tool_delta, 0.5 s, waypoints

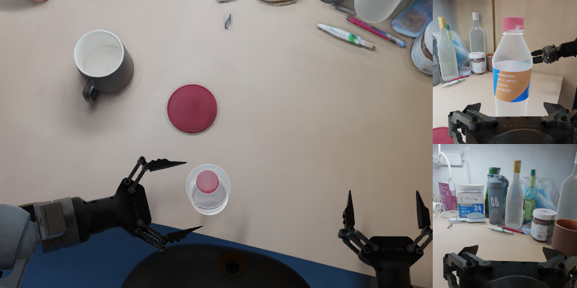R 264 951 94, 1 27 96, 100 -1 -1, 103. L -34 958 89, 93 27 24, 25 0 -97, 103. Camera 1080, 0 98 17, 100 0 0

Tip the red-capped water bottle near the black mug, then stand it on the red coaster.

L509500532500501500450
